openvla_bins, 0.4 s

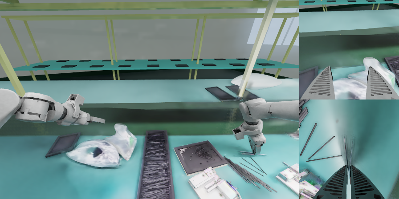R 640 319 730, 41 83 37, 12 -45 88, 8. L -320 122 693, 10 29 95, 99 5 -11, 109. Base. Camera 643, -1 -89 -45

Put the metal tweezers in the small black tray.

122 118 121 127 127 129 6 128 128 128 128 128 128 231 128 128 128
